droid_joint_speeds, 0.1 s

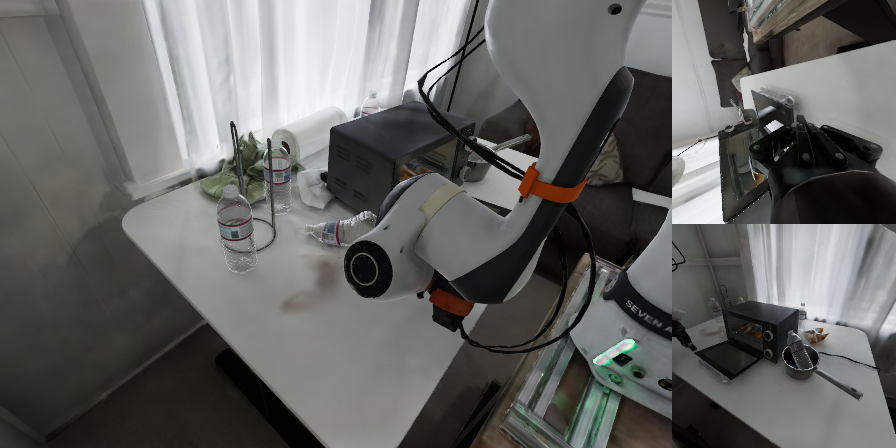R joints 39 23 2 -144 -47 114 82, 294 66 59, 2 -83 -55, -1 55 -83, 0. Camera 135 572 530, 52 -57 -63, -69 -72 7

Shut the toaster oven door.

[-0.01, 0.08, -0.02, 0.02, -0.05, 0.05, 0.00, 1.00]
